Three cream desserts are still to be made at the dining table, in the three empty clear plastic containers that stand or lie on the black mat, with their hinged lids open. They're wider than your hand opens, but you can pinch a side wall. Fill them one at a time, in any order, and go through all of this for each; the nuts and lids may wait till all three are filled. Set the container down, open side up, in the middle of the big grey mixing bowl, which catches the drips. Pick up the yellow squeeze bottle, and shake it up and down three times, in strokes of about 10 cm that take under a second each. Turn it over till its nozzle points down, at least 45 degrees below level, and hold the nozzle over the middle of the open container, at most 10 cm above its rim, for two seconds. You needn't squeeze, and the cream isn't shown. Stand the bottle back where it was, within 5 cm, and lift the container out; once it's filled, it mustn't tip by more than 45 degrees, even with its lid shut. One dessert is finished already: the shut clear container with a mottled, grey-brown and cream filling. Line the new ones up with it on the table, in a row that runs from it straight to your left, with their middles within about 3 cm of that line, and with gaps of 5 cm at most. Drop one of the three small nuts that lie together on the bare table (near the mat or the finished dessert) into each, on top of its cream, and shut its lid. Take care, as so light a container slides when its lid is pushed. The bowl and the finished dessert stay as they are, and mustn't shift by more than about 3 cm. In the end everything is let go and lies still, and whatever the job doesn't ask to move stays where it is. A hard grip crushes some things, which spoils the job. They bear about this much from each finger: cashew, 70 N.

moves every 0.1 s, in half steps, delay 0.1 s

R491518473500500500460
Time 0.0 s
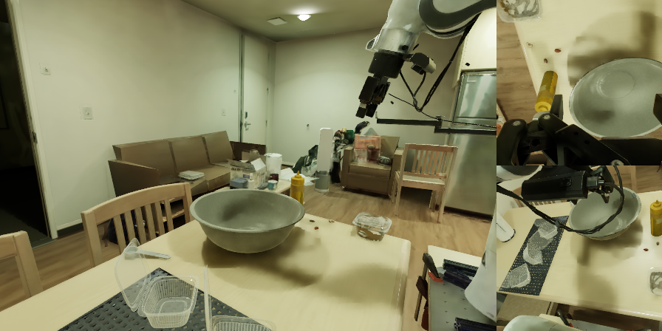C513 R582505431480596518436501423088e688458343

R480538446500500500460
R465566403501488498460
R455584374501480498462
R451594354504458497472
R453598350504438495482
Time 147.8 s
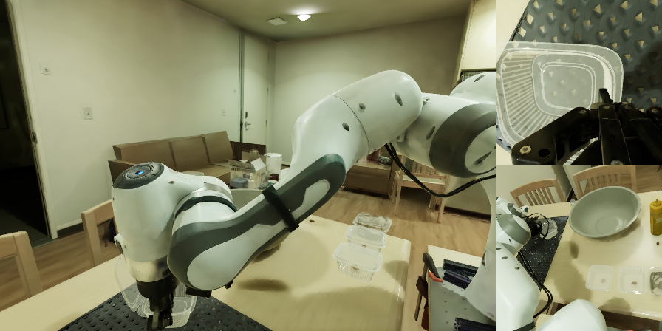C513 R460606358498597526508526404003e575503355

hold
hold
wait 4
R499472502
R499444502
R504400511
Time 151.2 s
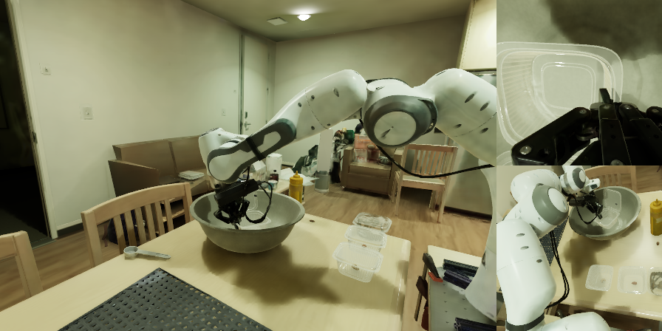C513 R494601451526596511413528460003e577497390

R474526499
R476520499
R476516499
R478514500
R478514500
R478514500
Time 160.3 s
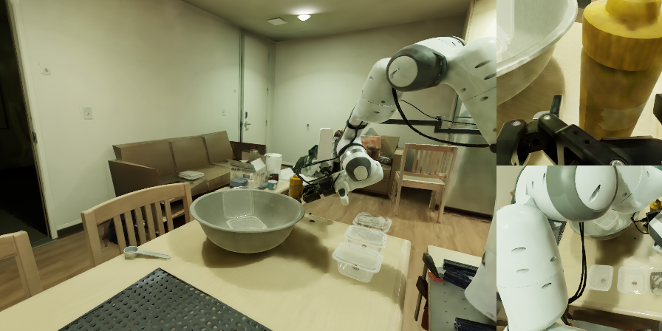C513 R549591501412542522524499597088e610468415

hold
hold
hold
hold
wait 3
R502498501501500503460
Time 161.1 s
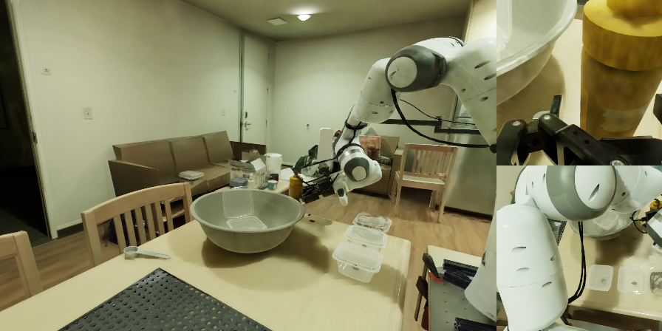C513 R549591501412543522524500597088e610469415

R500498500501500503460
R501498498501498503460
R501500498499498502460
R501500498500498500460
R501500498500498500460
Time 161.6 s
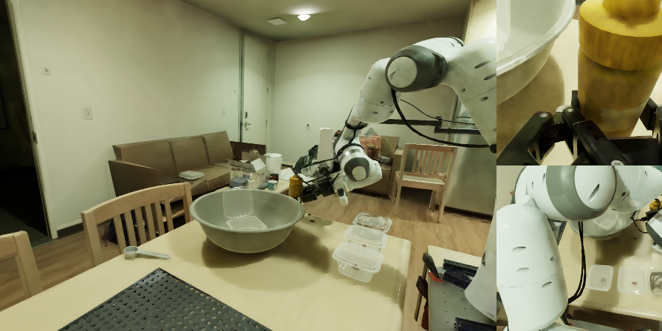C513 R549591502413543522525500597056e610469415

R499500497500498500460
R499500497500498500460
R499500497500498500460
hold
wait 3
R499478497
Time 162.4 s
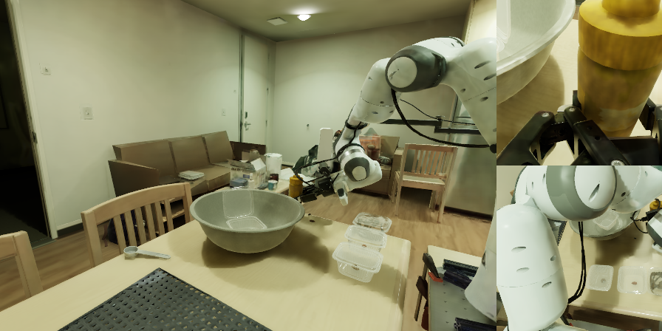C513 R549591502412543522525500597055e610469415

R499456497
R501412498
R500370500
R502330501
R503306495
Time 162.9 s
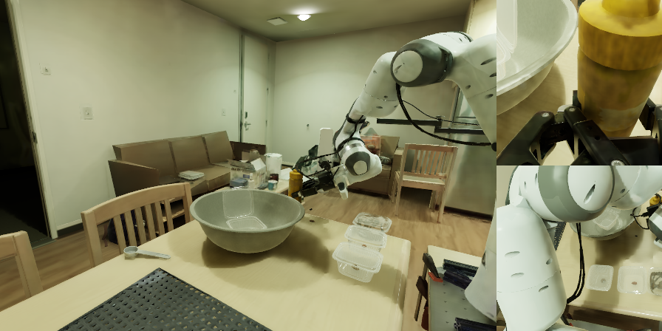C513 R549583503412543520522500598055e614464412

R503294486499506502490
R504290478499506502490
R508292475497506501490
R508294475497506501490
R509414478496506503490
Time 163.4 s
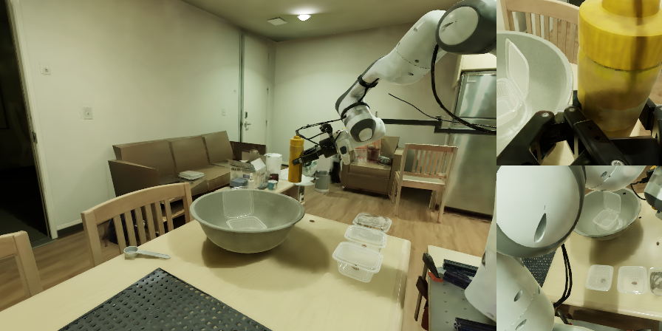C513 R548551504412543520521498598055e628451400

R508534479496506503490
R510646480496506500490
R502704487
R496596498
R496468509e517494493
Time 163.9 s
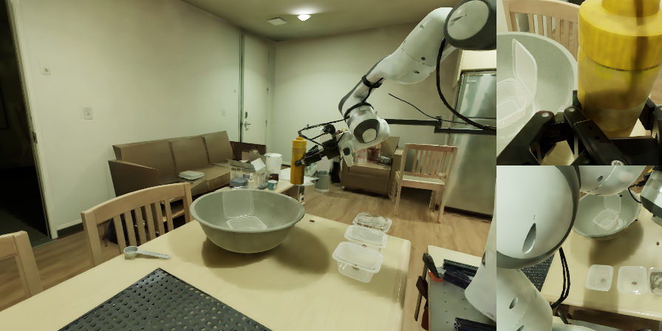C513 R550556500412544520523502597055e631450398

R492346516505504504490
R494272517505504507490
R501370507504506506490
R505496498502508505490
R507624490499506502490
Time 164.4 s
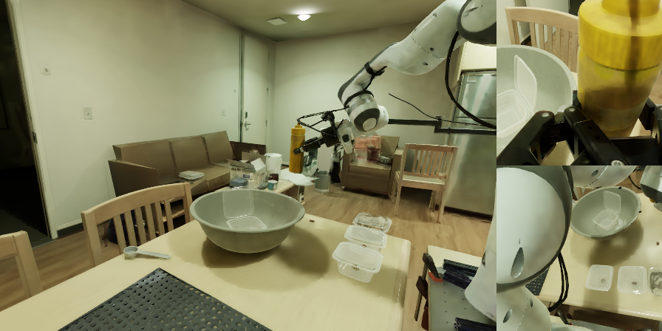C513 R548539503412542520522500598055e634449396

R503700493
R496598498
R494474508
R489348514505504503490
R489274513505504507490
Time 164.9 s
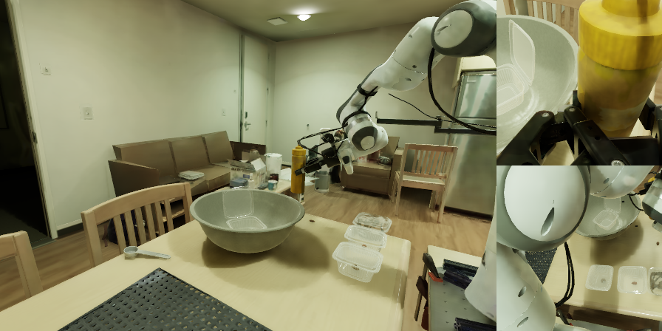C513 R550559500413545519522501598055e628452401

R496372503504506506490
R502498492502506505490
R504626487497506501490
R503700490497506496490
R496598498
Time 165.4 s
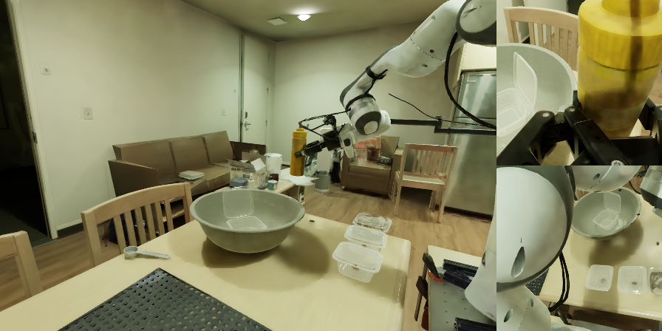C513 R549547501412542521523501597054e635448396

R496472509
R490348515506502505490
R491276514505504507490
R465314485513504506490
R433378454521502503490
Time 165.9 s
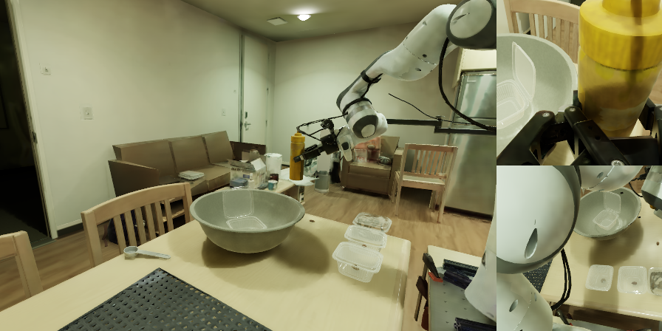C513 R548543503412544520521499598054e632449397

R411448432545492499490
R422494436544490497490
R428510443563486495490
R454508462555490496490
R453502468571486496490
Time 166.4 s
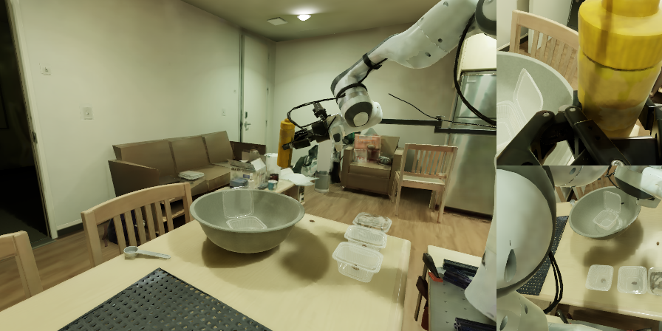C513 R534533493410537523514474596054e637446391

R467500477557490497490
R455498469571486496490
R464498474557490497490
R449498464576482499490
R434498457592476498490
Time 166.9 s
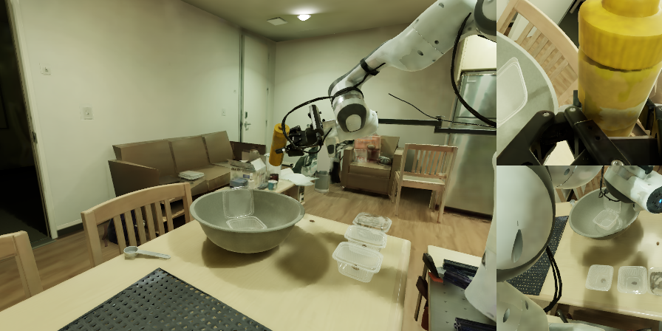C513 R527533489408530527505442581054e635447391

R422500449610472498490
R415504446620470496490
R413508445624468496490
R413508446624468496490
R413508451626470497490
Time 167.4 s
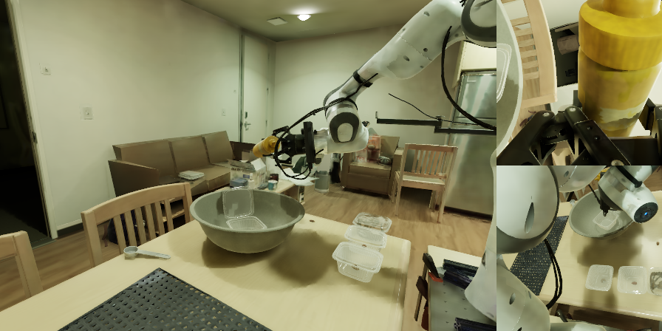C513 R513534479403513520491403521054e627449392

R410508456626472497490
R406512459625472498490e439532524
R405516458625470498490e438536523
R406524459628468498490
R410534461628468498490
